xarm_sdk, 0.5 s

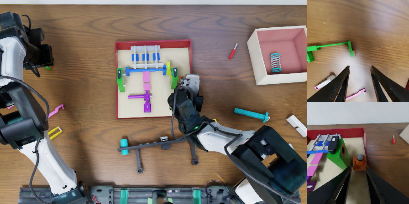R 360 -86 75, 86 -5 -51, -5 -100 0, 33. L 454 404 82, 27 -2 -96, 15 -99 6, 46. Camera 24 27 900, 32 0 -95, 0 -100 0
right.set_servo_cartesian([360.4, -85.9, 75.2, 179.5, -59.6, -2.5])
right.set_gripper_position(305)
left.set_servo_cartesian([453.8, 403.7, 82.4, 176.4, -15.3, 9.7])
left.set_gripper_position(428)

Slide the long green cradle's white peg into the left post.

right.set_servo_cartesian([360.5, -85.9, 75.2, 179.4, -59.6, -2.5])
right.set_gripper_position(300)
left.set_servo_cartesian([461.7, 421.0, 55.8, 179.4, -14.8, 15.3])
left.set_gripper_position(439)
